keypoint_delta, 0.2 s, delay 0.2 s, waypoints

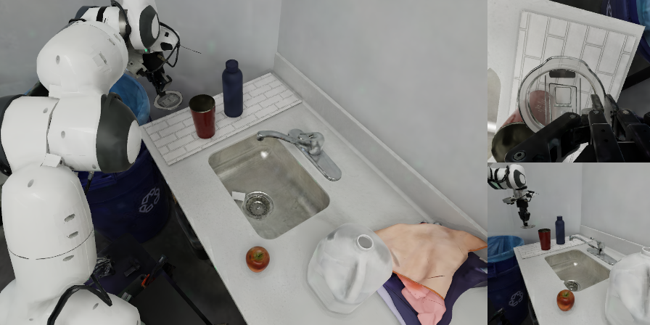R -267 686 810, 0 100 0, -72 0 70, 9. Camera 874, 0 79 61, 100 0 0

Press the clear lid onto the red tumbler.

R588502521492500506506500493
